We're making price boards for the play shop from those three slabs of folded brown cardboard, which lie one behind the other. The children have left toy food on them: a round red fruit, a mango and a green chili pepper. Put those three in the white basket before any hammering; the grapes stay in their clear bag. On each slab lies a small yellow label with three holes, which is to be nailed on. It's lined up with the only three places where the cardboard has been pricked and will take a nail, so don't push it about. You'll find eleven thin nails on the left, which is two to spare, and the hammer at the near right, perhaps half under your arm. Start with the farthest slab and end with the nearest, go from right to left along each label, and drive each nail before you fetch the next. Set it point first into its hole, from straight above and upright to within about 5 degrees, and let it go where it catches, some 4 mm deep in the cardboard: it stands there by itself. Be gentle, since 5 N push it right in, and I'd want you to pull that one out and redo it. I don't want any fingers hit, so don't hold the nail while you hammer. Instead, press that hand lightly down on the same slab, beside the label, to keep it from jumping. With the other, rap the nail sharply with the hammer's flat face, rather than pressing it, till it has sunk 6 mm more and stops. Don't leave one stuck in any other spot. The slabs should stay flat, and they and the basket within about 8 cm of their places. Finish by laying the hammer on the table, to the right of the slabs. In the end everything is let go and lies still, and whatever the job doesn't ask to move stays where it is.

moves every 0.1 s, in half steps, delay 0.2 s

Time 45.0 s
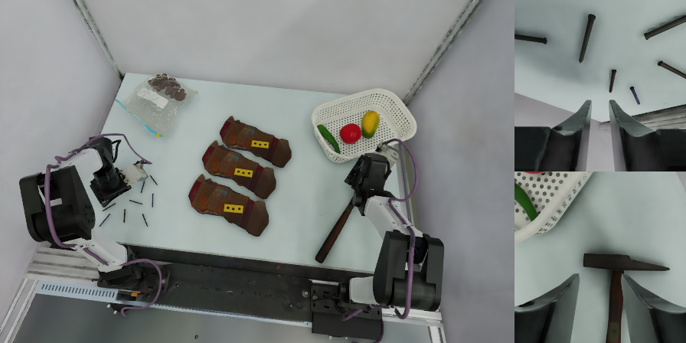C562 R592717360536565567585506447046 L382731344482598494559506420019

R520530500496512498500
R520528502496512498500
R520526502498512498500
R520526502498512498500
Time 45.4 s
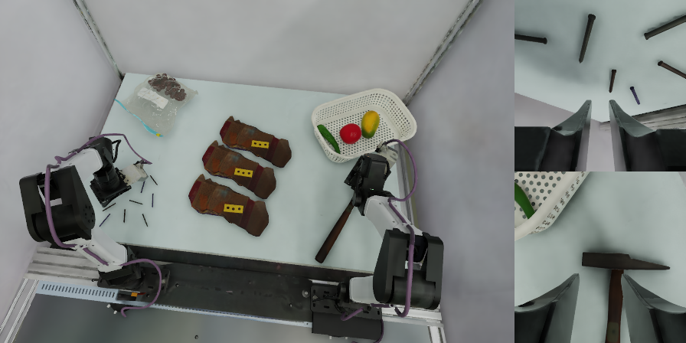C562 R592718360536566566585506447046 L382731344482598494559506420019

R520524502498512498500
R518522502498512498500
R512510503500508498500
R506500503
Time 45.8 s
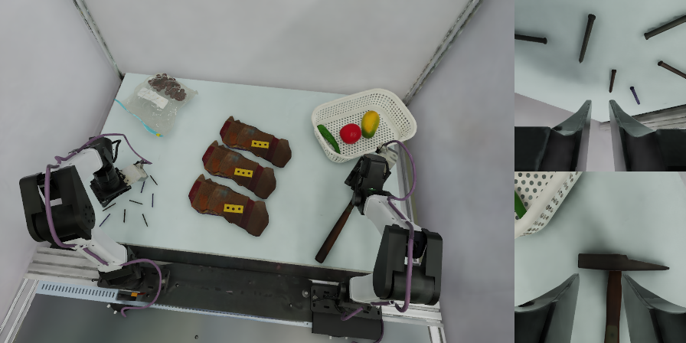C562 R593721360538567564583505445046 L382731344482598494559506420019

R504496504
R500496502
hold
hold
